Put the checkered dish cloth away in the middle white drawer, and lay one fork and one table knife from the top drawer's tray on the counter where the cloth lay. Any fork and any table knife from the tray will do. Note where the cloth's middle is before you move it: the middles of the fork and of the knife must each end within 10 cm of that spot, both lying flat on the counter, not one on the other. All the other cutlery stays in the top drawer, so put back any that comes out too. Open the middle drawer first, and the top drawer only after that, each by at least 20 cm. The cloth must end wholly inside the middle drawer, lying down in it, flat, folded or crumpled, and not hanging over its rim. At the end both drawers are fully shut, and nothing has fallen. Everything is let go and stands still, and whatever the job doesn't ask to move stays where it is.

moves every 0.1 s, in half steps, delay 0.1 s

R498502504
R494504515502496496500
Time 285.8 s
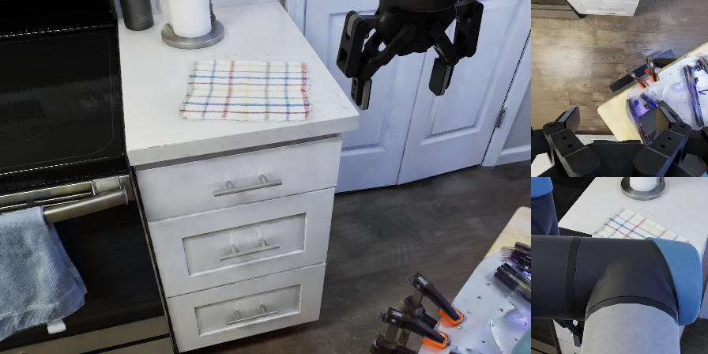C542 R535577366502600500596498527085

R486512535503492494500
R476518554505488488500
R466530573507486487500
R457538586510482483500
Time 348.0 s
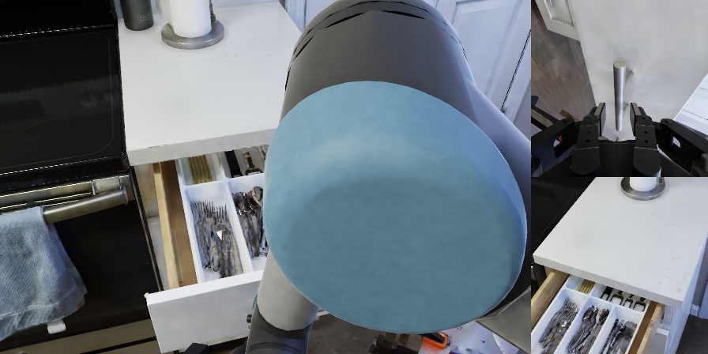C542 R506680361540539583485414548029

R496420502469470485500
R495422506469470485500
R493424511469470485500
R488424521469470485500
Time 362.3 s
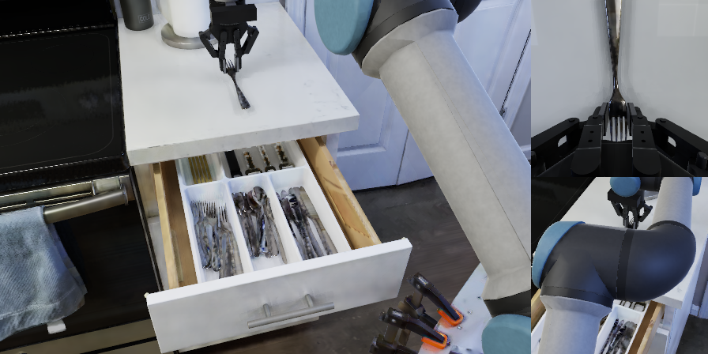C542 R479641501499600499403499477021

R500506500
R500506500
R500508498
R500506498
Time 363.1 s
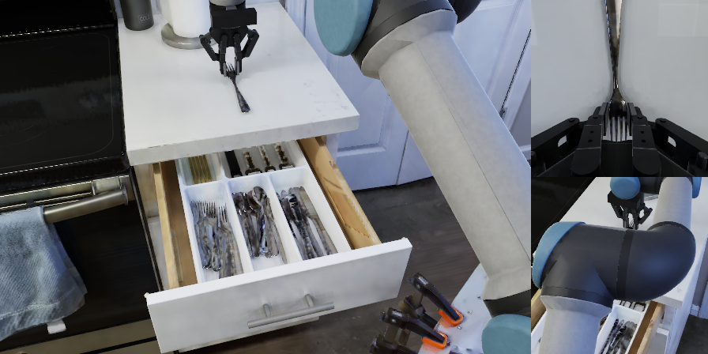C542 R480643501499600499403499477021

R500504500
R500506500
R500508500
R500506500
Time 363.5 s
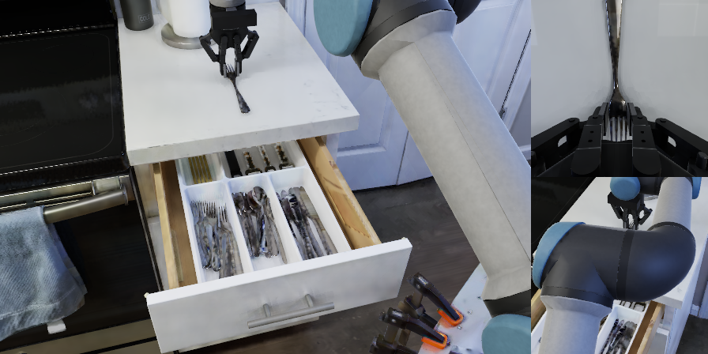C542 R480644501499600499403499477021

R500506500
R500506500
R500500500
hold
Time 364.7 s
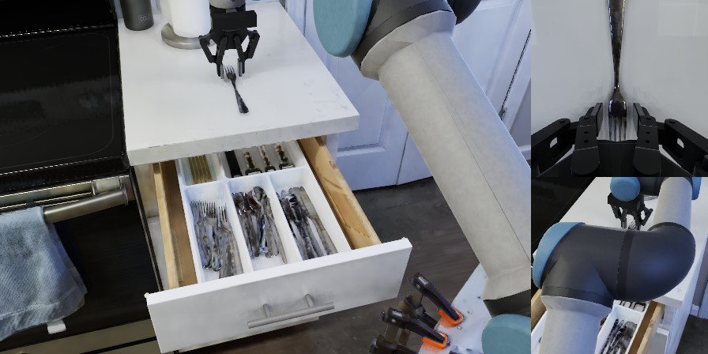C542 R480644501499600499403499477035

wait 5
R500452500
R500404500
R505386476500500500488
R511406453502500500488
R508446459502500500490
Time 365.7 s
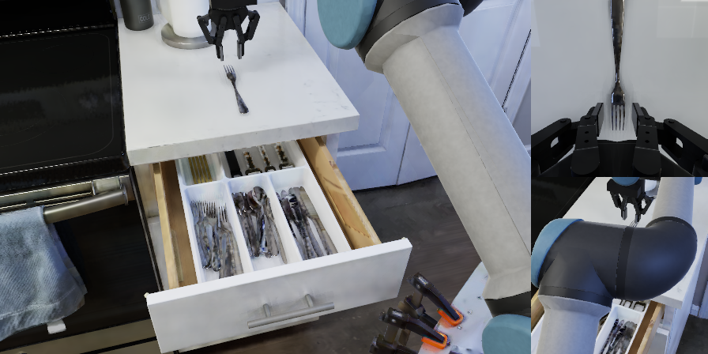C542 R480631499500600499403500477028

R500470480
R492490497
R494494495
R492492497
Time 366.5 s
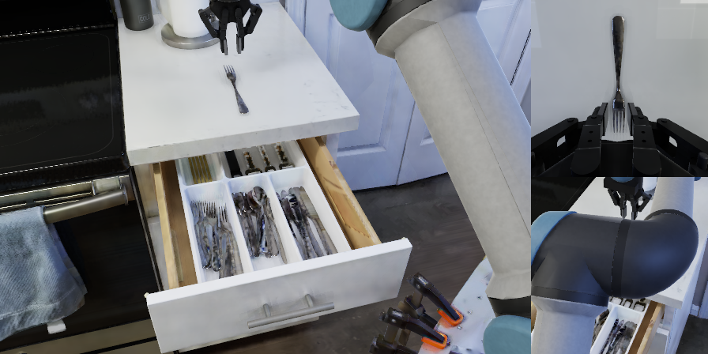C542 R481626495500600500403500477023

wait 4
R500500496
R507502489
R514502477
R524502464
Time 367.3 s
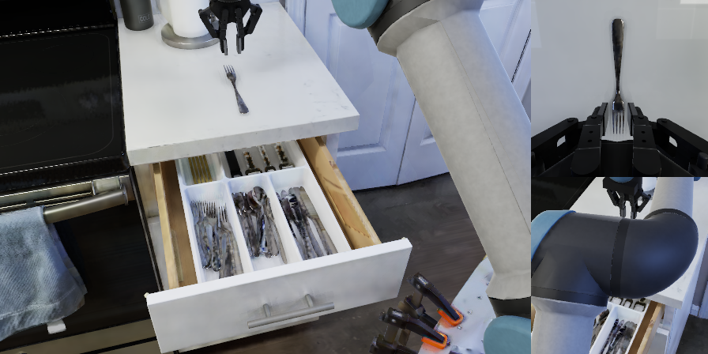C542 R482626494500600500403500477023

R533502451
R543504438
R552508425500502500500
R561510416
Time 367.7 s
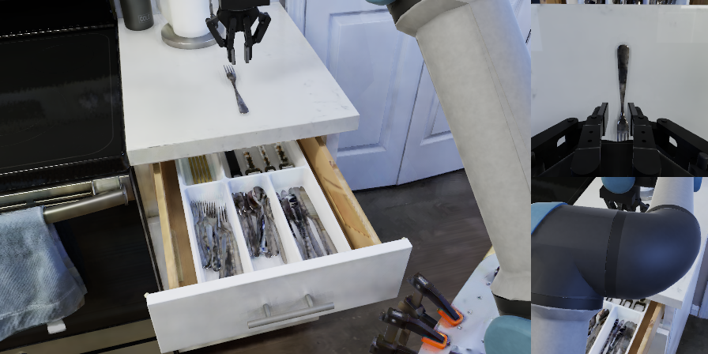C542 R487627484500600500403500477023

R568514405500504500500
R573516397
R574518389
R574520387500504500500
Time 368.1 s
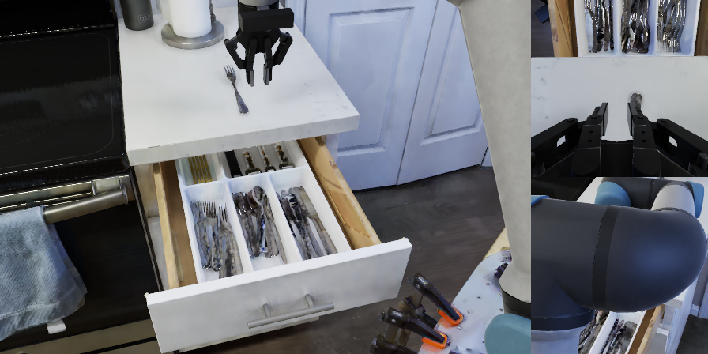C542 R497630465500600499403500478023

R572522387
R570522395
R562522404
R555518419
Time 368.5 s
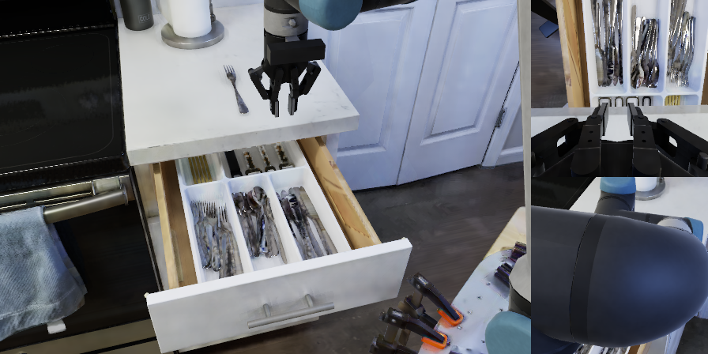C542 R509634444500600499402500479023

R543516438
R530508465
R515504490
R510502503
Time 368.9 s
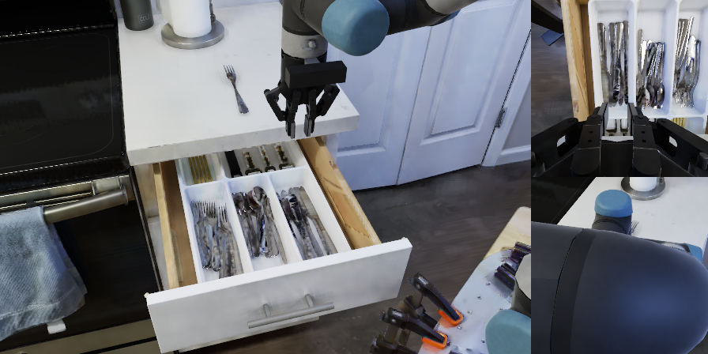C542 R515636433500600499402500479023

R507502507
R507502507
R507502507
R507502507
R506502505
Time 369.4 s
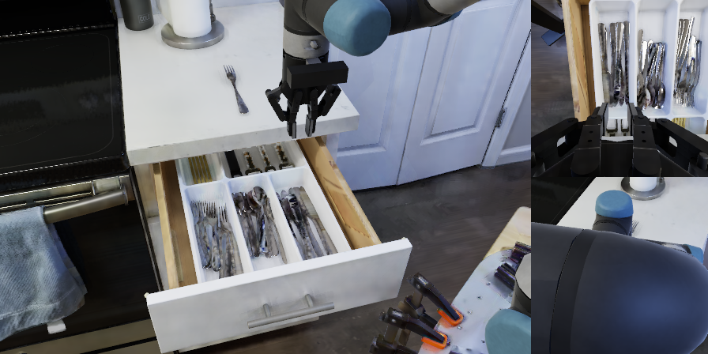C542 R515636433500600499402500479023

hold
hold
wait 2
R497526508
R491590523
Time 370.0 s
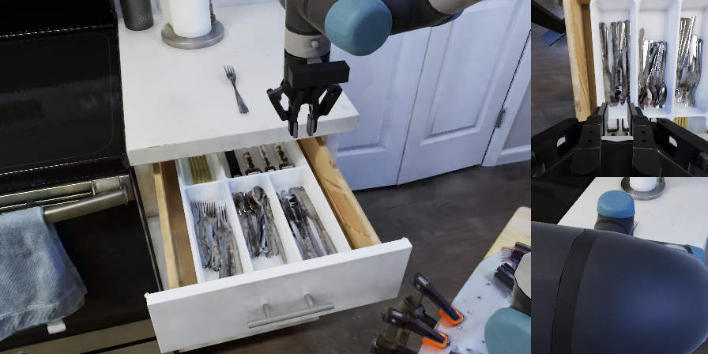C542 R516637433500600499402500479023

R490672535
R495724532
R502722514
R506662501
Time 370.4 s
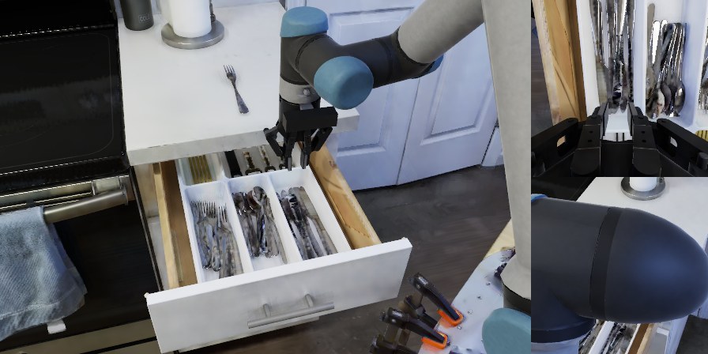C542 R514671439500600500402500479023

R505580494
R502520496
hold
hold
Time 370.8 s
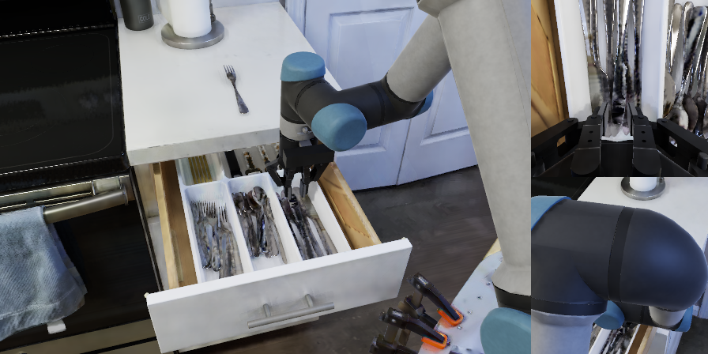C542 R515681438500600499402500480023

hold
R500502498500502500500
hold
R500504500
R500506498
R500508498
R498508498
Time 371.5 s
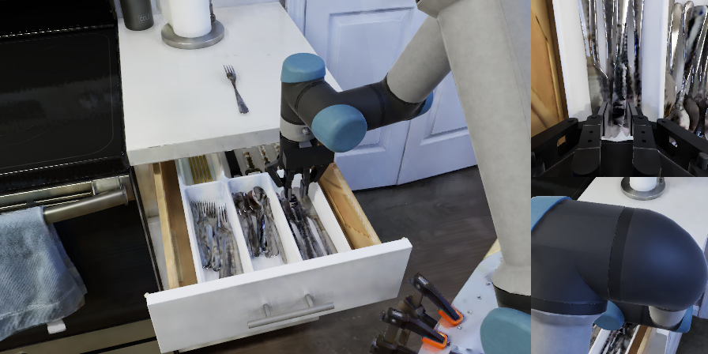C542 R515681438500600500402500480023

R498508500
R498506500
R498506500
R498506500
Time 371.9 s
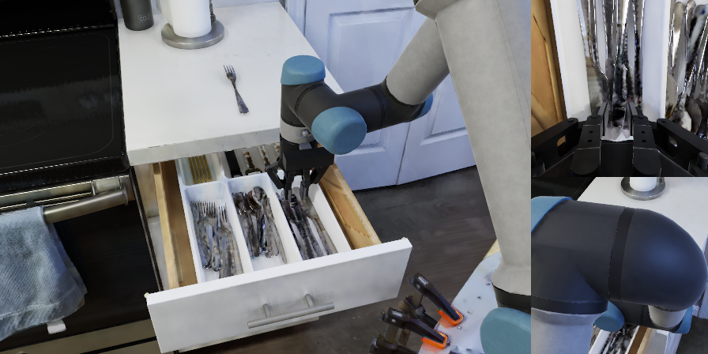C542 R515682438500600499402500480023

R498508498
R498508498
R498508500
R498508500500502500500
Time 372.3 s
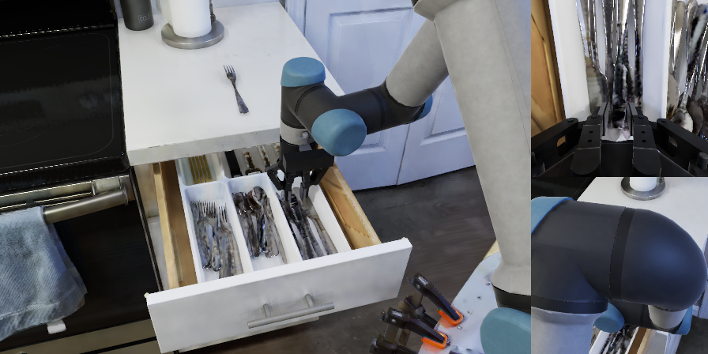C542 R515683438500600499402500480023

R498508500
R498508500
R498508498
R498506500
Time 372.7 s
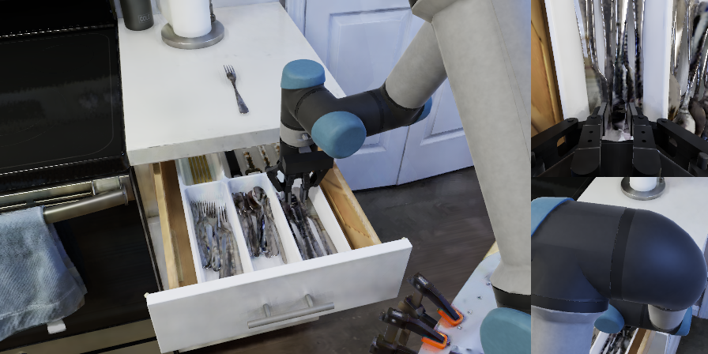C542 R515685438500600499402500481023

R498506500
R498506500
R498508500
R498506500
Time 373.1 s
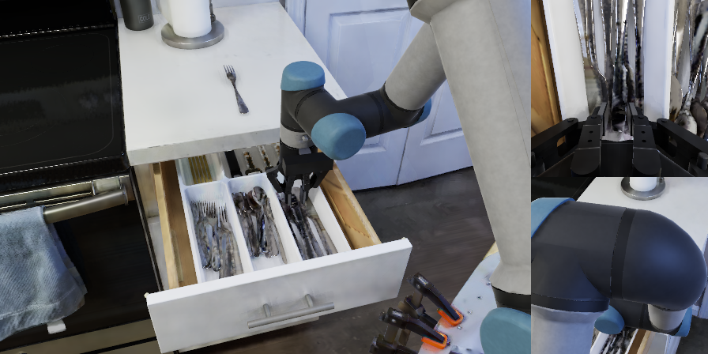C542 R515685438500600499402500481023

R498508500
R498506500
R498508500
R498506500
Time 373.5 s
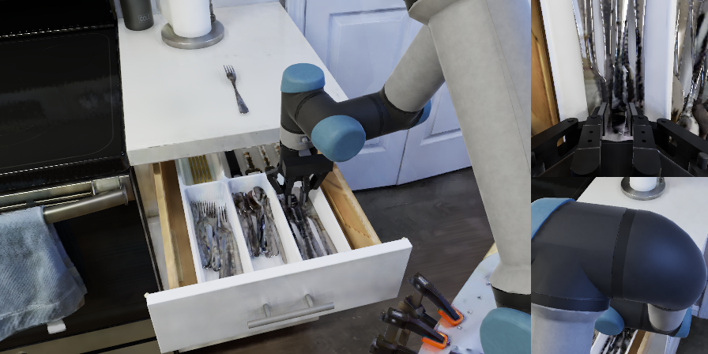C542 R515686438500600499402500481023

R498506500
R498506500
R498508500
R498508500
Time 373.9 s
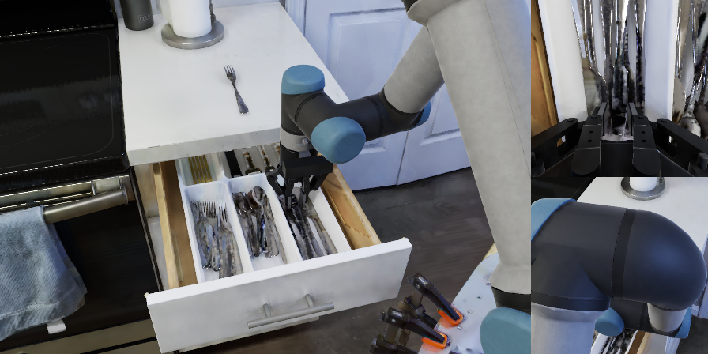C542 R515687438500600499402500481023

R498506500
R498506500
R496506502
R498508500
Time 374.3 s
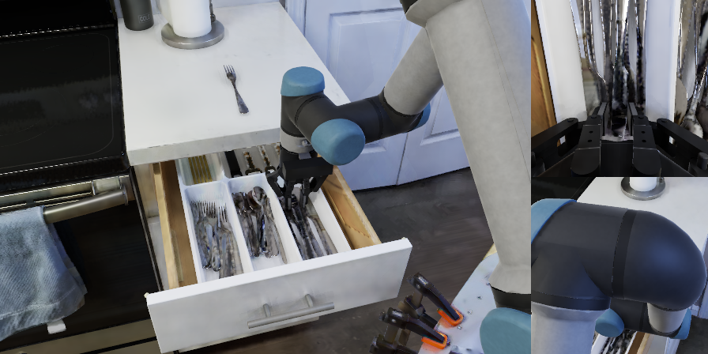C542 R515688438500600499402500481023

R500500500
R500500500
R500498500
hold
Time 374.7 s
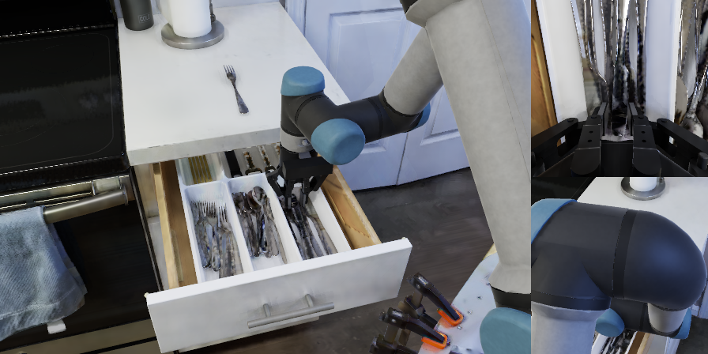C542 R515688439500600500402500481023

hold
hold
R498500500500500500477
R498500500500500500477
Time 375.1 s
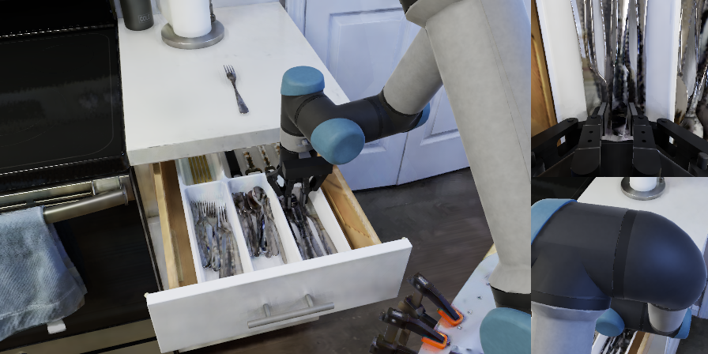C542 R515688439500600500402500481022

R500500500500500500479
R500500498500500500483
R498500500500500500483
R498500500500500500483
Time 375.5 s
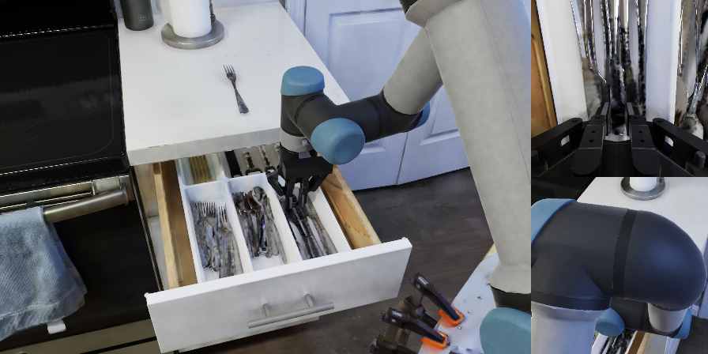C542 R515688439500600500402500481017

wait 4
R500466498
R500432498
R505396476
R509386455
R507374452
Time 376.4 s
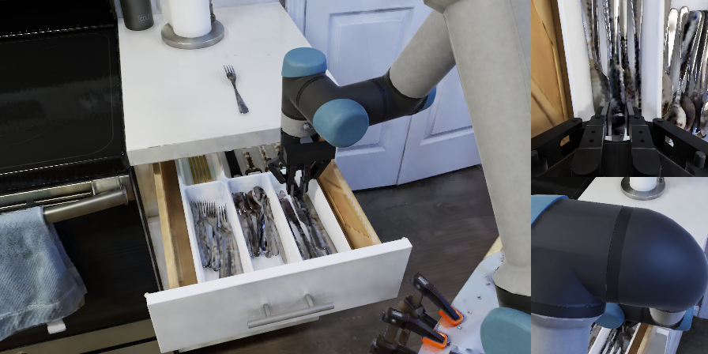C542 R516676436500600499402500481017

R501366470
R493362489
R490362497
R479370528502494500490
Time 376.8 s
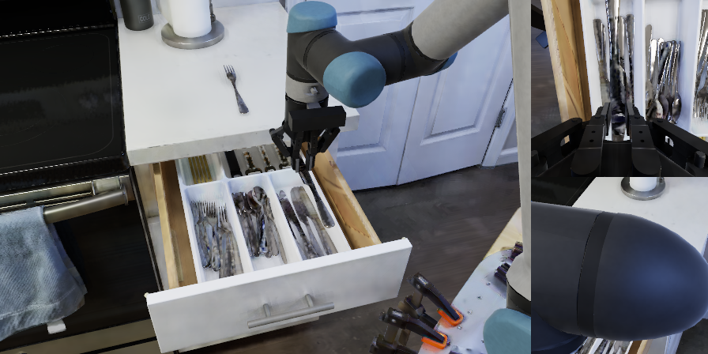C542 R517653431500600499402500482017

R470378553502488500490
R475424546500490500490
R488464519
R496496498
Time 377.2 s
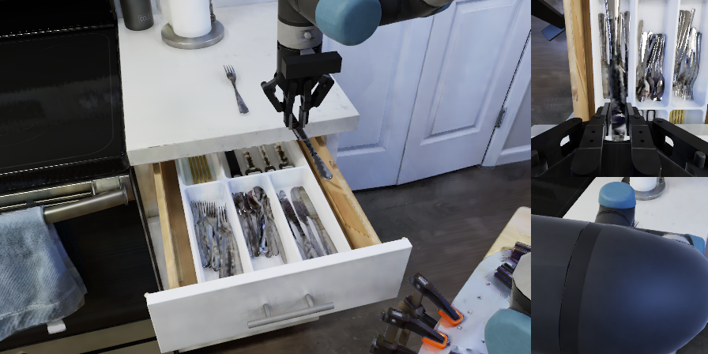C542 R513635438500600499403500477017

R496496500
R496496500
R498496500
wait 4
R497500508
R489498529
R478498560
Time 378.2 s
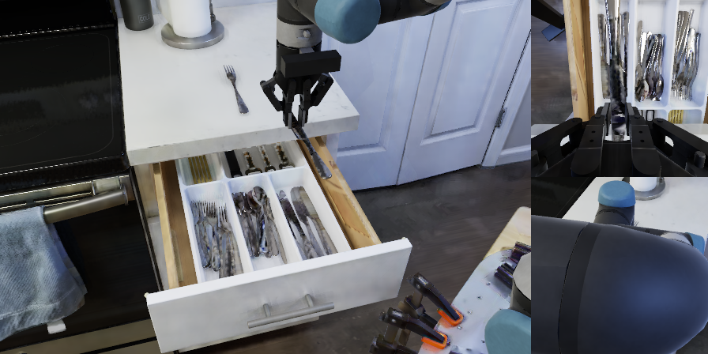C542 R512634439500600499403500477017

R468498589
R464502613
R462506633
R462512645
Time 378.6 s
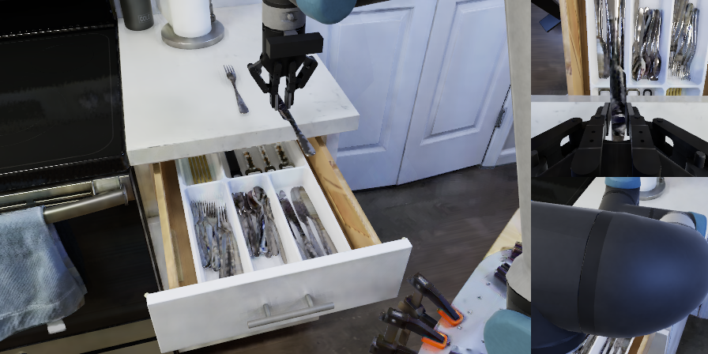C542 R506633454500600500403500476017

R464518649
R470524648
R475528642
R480532631
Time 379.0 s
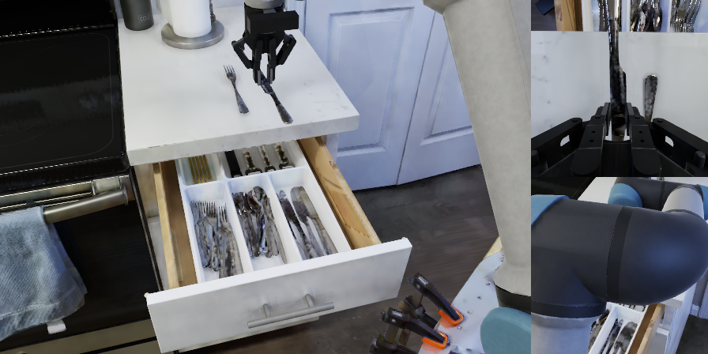C542 R498635480500600500403500476017

R486534615
R494536598
R500534578
R504528559
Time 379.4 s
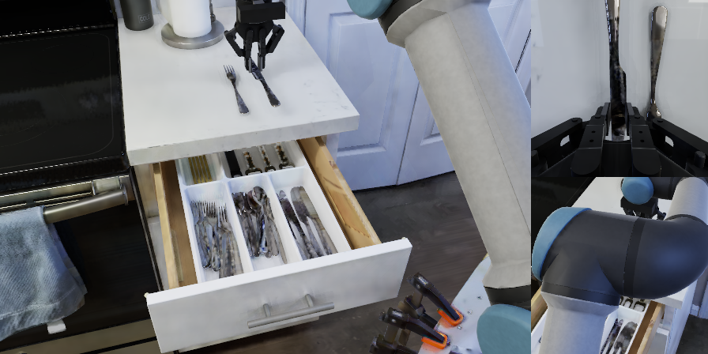C542 R493639499500600500403500476017

R506522537
R510514519
R513512509
R513508505
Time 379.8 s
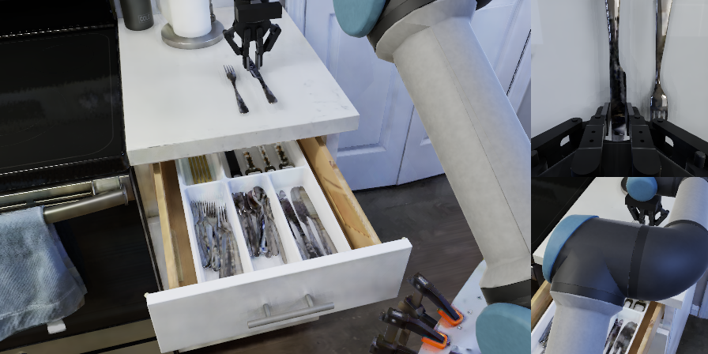C542 R492642505500600500403500476017

R513508505
R512508505
R512508505
R510506505
R506504503
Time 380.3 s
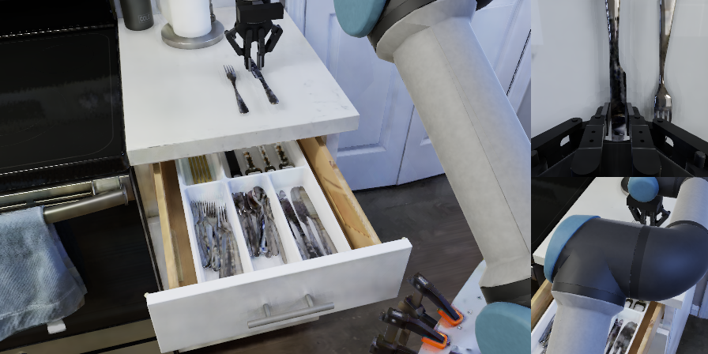C542 R493642505500600499403500477017

R504502502
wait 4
R500502500
R500504500
R500506500
R500506500
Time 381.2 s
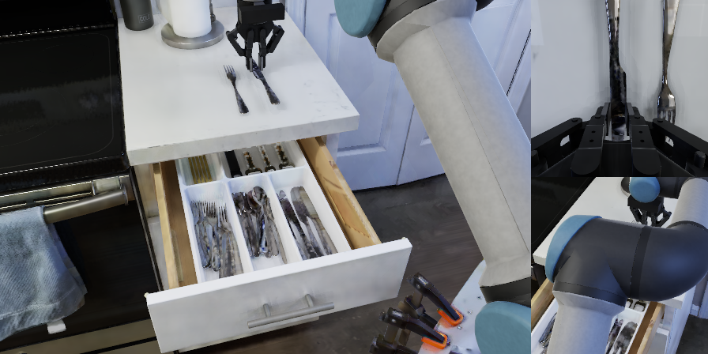C542 R494643506500600499403500477017

R500508500
R500506500
R500506500
R500506498
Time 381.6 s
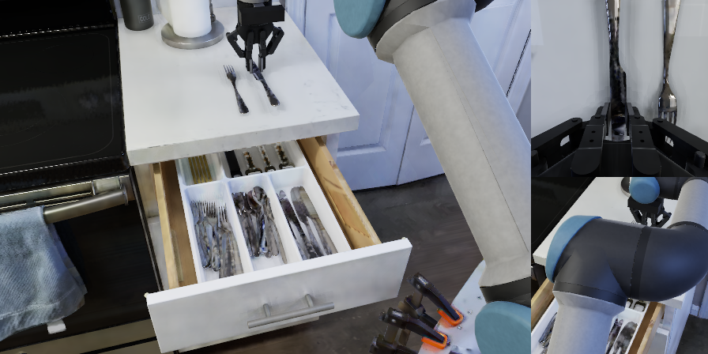C542 R494644506500600499403500477017

R500506500
R500506500
R500504500
hold
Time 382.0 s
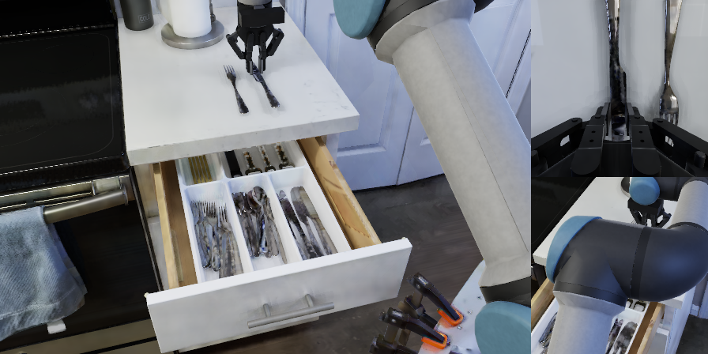C542 R494645506500600499403500477017

R500504500
R500502500
R500504500
R500502500
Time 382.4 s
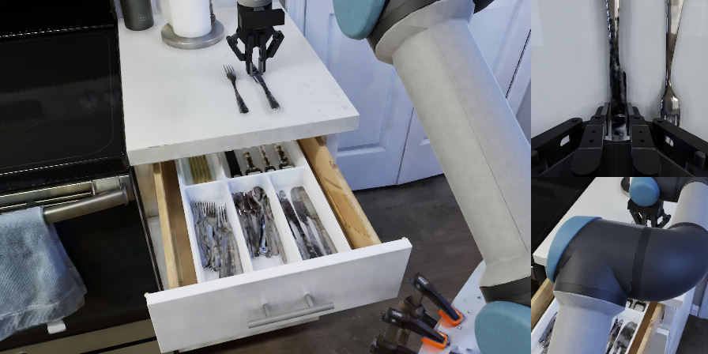C542 R494646506500600499403500477017

R498502502
R500504500
R500506500
R500500500
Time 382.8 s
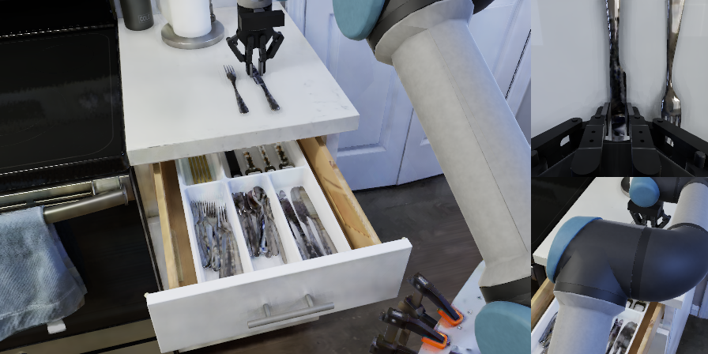C542 R494647506500600499403500477017

R500500500
hold
hold
R500500500500500500514
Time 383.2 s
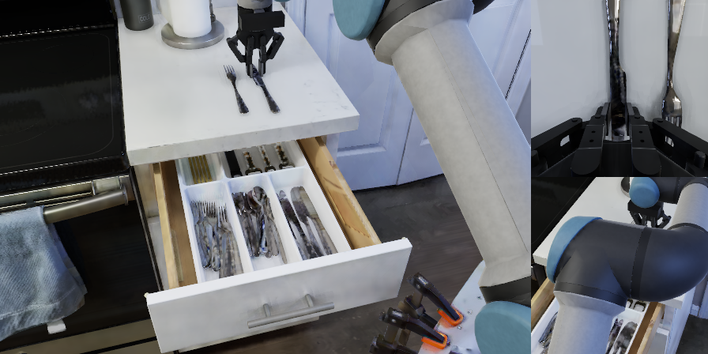C542 R494647506500600499403500477017

R500500500500500500514
R500500500500500500514
R500500500500500500506
hold
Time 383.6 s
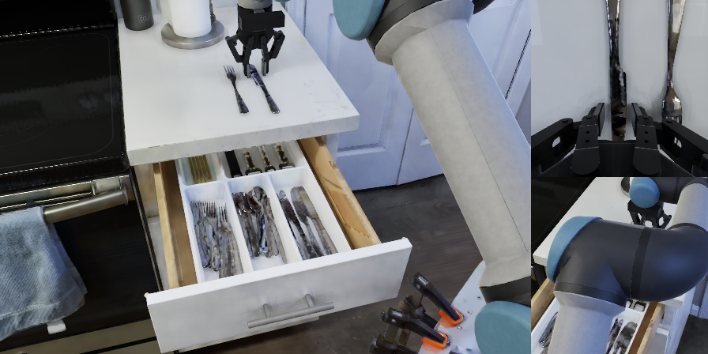C542 R494647506500600499403500477031

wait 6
R500454498
R500408496
R505374476500500500486
R508374459500500500486
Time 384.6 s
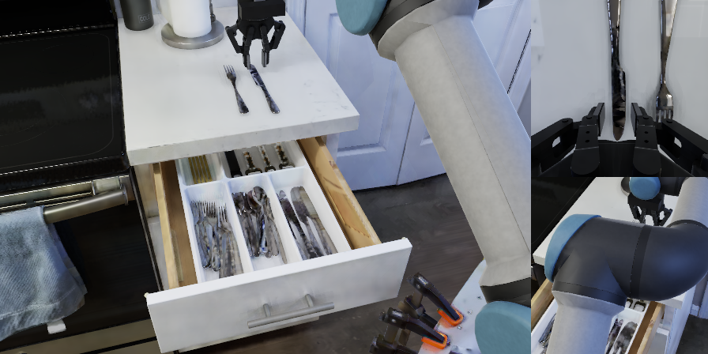C542 R494638505500600499403500477030

R515378437502500500471
R513382431502500500483
R505422450502500500485
R495460475
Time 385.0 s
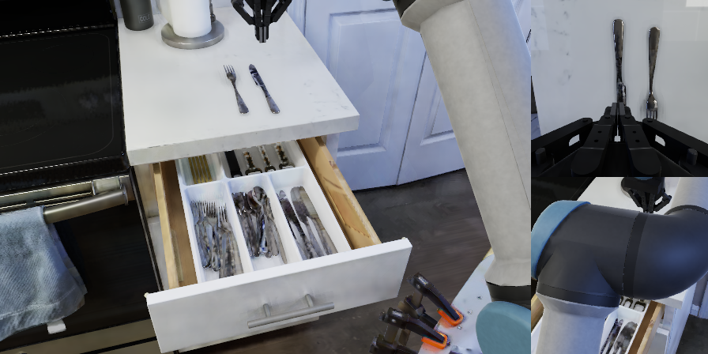C542 R498619496500600499403500477001

R491492493
R491494493
R489492493
R488492495
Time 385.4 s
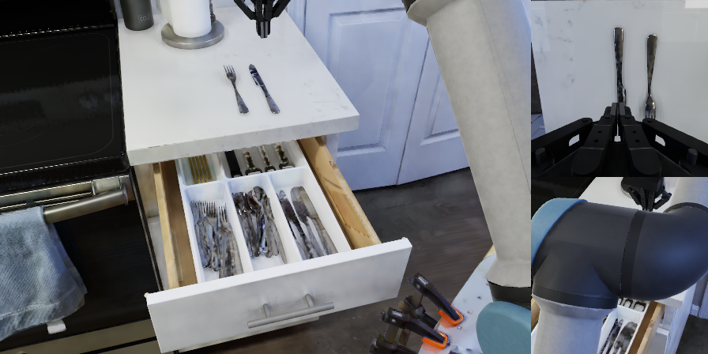C542 R498616494500600499403500477001

R492494495
R496496498
R498496500
hold
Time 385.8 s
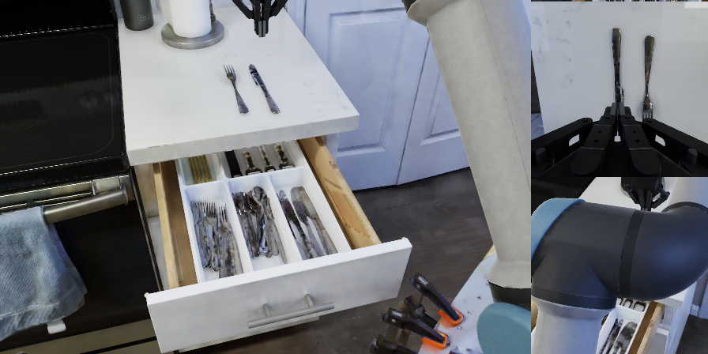C542 R497616494500600499403500477001

hold
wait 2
R496504496
R488510483
R476518465502500500499
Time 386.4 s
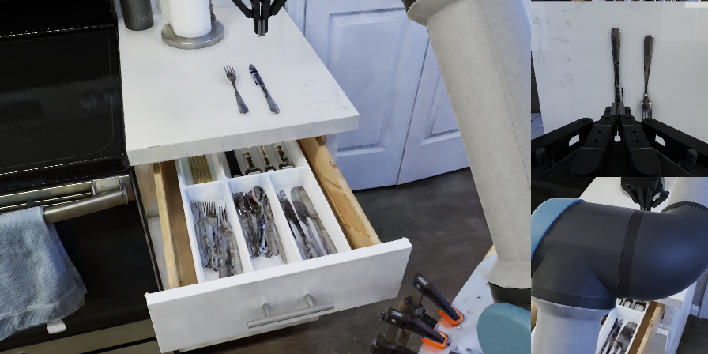C542 R497616493500600499403500477001

R464524446504500498499
R455532427506498499499
R447538408508498497499
R446544388508500499499
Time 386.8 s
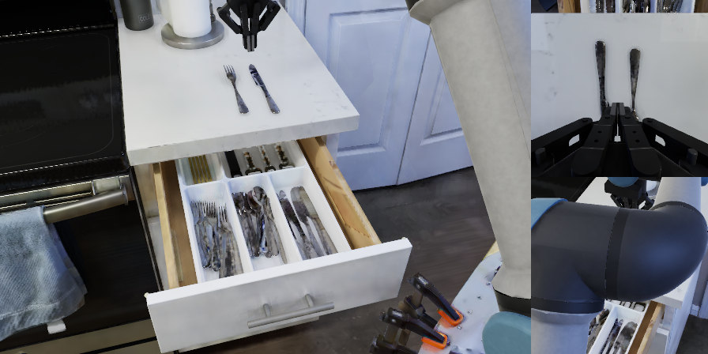C542 R490621483501600502403502477001

R447548370510500499499
R454552350510500499499
R461554335512498499499
R471554322512500501499
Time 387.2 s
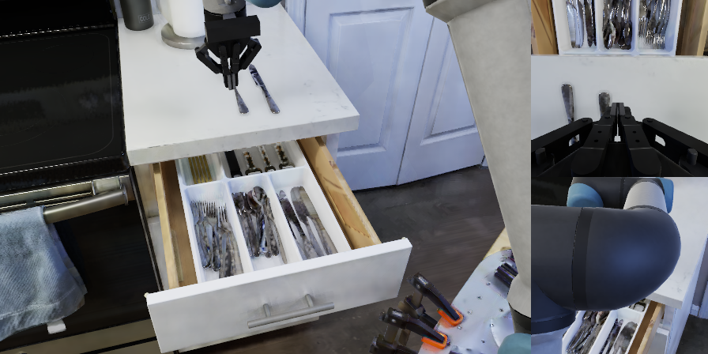C542 R481630459502600508403504476001

R486554313512500501499
R500552307514500503499
R517550303514500503499
R533546302513500505499
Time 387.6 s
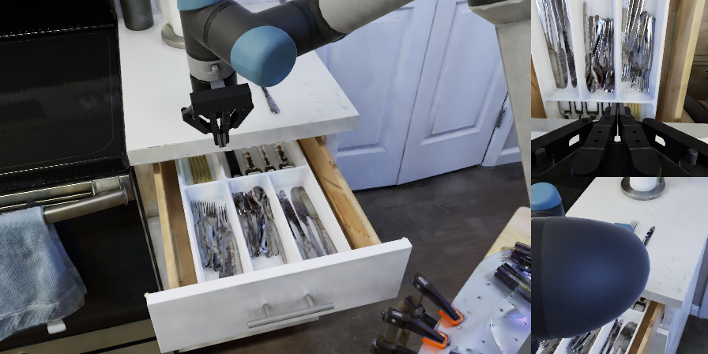C542 R479640425501599515403505476001

R549540308512500505499
R562536317512500505499
R571530328510500505499
R577526343510500505499
